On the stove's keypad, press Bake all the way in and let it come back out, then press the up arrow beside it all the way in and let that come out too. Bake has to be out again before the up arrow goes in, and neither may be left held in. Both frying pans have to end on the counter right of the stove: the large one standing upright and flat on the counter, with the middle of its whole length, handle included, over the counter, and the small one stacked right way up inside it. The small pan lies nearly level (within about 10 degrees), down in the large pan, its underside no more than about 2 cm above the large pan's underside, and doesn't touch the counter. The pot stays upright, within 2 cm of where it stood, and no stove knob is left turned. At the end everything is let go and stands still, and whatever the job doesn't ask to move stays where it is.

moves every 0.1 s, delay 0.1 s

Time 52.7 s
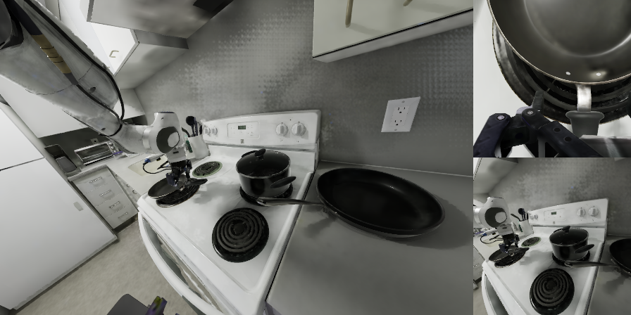C525 R412588390479598508532499595081e431469279

R499512502
R500507502
R500506502
R499506501
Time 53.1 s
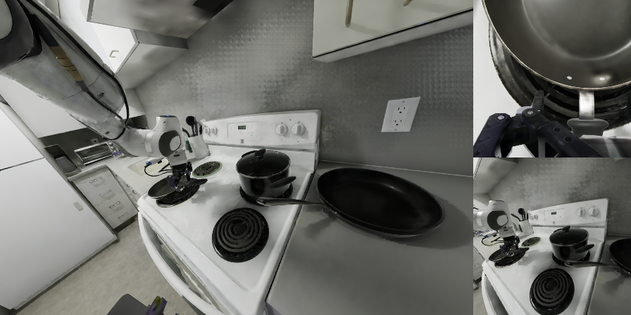C525 R411590390479597507532500595081e432470281

R499506501499501500460
R499505501500501500460
R499504502500500500460
R499503502500500501460
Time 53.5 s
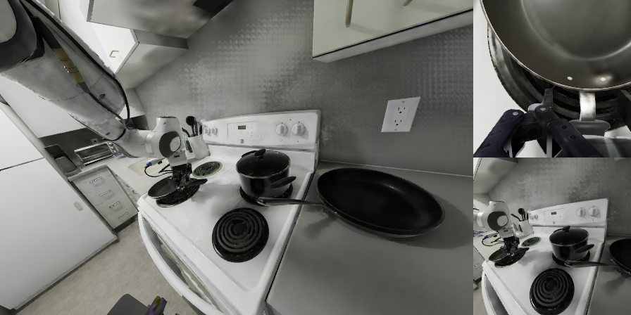C525 R411591390479598507532500595057e432470281

R500501501500500501460
R500499501500500500460
R500498501500500500476
R500498501500500500490
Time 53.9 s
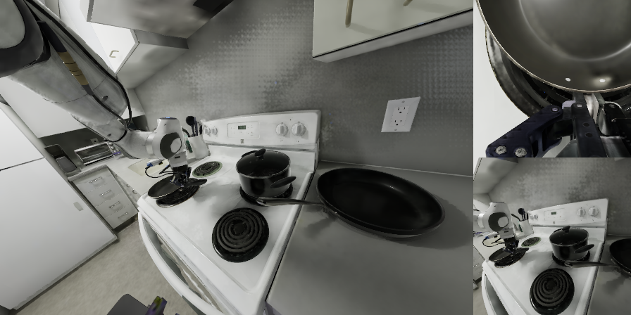C525 R411592390479597507533500595011e433470282

R500498501500500500489
R500498501500500500489
R500498501
R500498501
R500498501
R500498501
R500498501
R500498501
R500485500
R500473500
R501459498
R502448495
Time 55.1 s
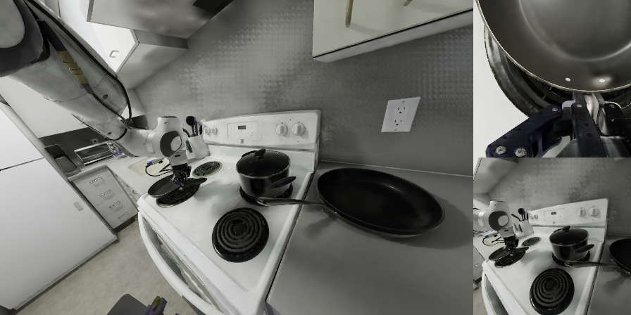C525 R412590391479597507532500595011e432470281

R501456492
R500469490
R499483490
R499493490
